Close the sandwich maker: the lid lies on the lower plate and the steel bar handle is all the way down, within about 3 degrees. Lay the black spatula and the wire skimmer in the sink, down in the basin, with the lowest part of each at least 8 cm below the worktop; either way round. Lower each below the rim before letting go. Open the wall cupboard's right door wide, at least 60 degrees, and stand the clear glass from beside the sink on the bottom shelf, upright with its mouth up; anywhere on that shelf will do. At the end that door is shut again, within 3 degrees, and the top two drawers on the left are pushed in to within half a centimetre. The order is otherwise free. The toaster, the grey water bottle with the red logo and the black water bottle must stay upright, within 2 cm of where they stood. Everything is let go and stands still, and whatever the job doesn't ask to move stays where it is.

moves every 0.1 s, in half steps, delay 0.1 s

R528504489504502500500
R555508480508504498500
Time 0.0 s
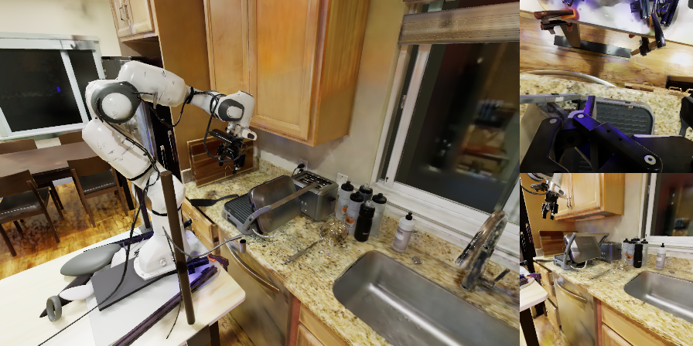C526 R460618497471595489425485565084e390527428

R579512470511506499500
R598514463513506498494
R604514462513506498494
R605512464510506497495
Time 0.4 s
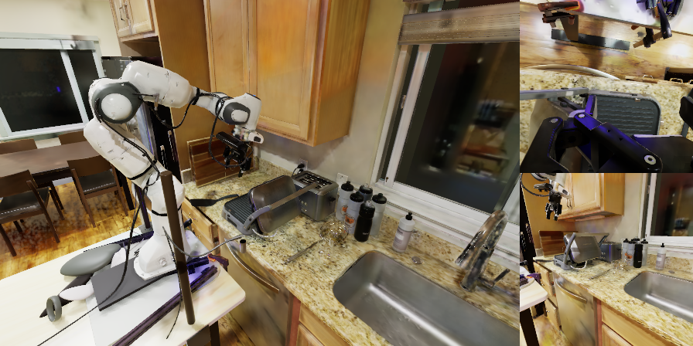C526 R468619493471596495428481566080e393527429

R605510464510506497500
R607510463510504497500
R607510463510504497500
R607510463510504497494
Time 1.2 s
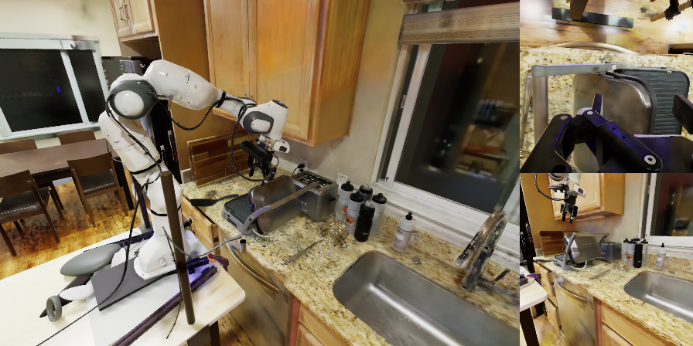C526 R495623482474596508432476569072e405524436

R605510473515506499500
R607512472515508499494
R607512472514508497494
R603512474514506497495
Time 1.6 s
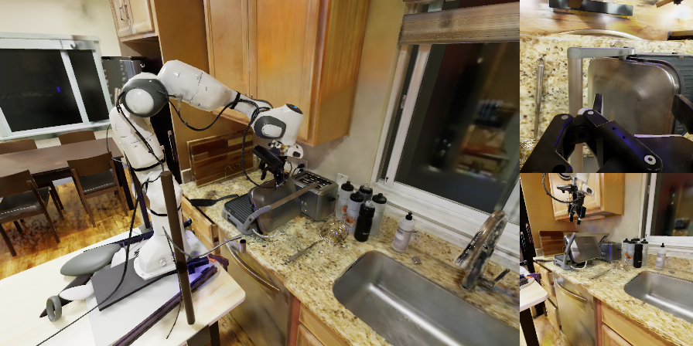C526 R508625478475596515435472570068e414524441

R582508482510504497500
R573506484508502498500
R564504489508502498500
R557502490508502498500
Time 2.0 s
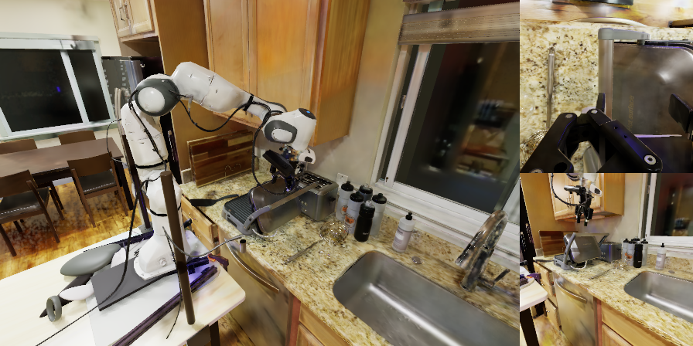C526 R519627474476595519436470571066e422525445

R552502488508502498500
R545500487508502498500
R538500490509502500500
R534498492507502501500
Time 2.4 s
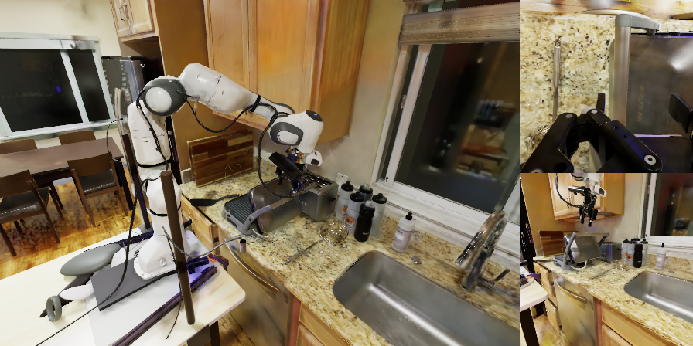C526 R525628472477595522437468571066e426526447

R530498494507502501500
R528498493506500499500
R526496494507500501500
R520496495
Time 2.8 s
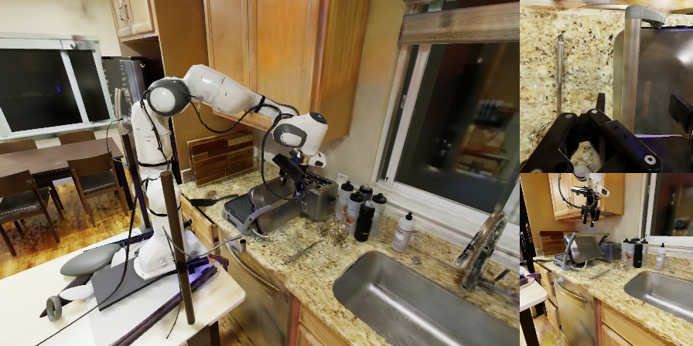C526 R528628471478595523438468571066e429527449

R516494497
R510494497
R506492499
R504492500
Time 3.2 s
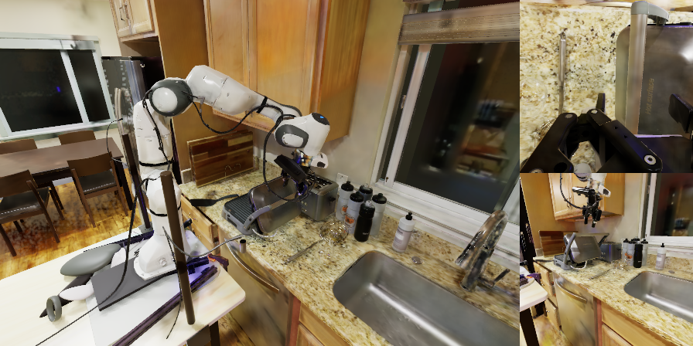C526 R530629471478595524438468571066e430527449

R504492500
R504492498
R504496498
hold
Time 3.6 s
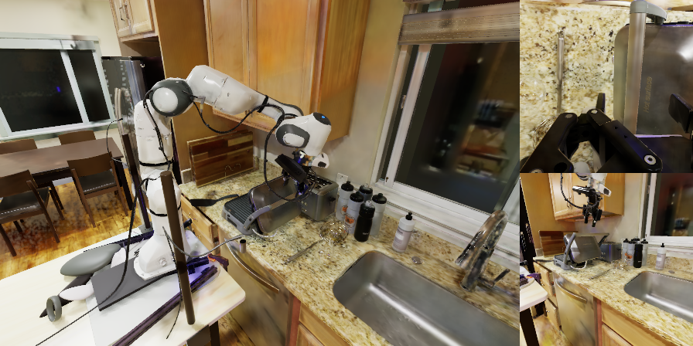C526 R530628471477594526438466570066e431527450

hold
hold
hold
hold
